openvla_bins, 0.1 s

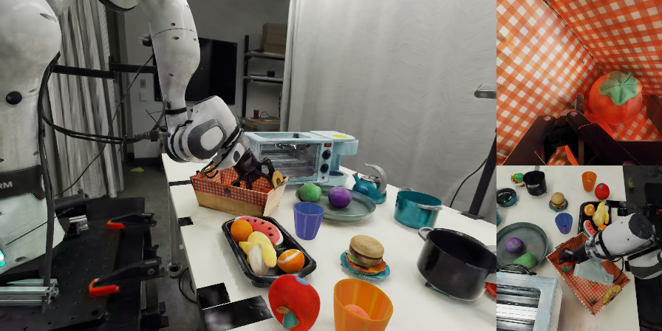R 53 90 811, 49 77 41, 80 -58 13, 65. Camera 349, 5 -96 -27

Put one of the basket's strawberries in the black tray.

129 130 129 128 128 128 174
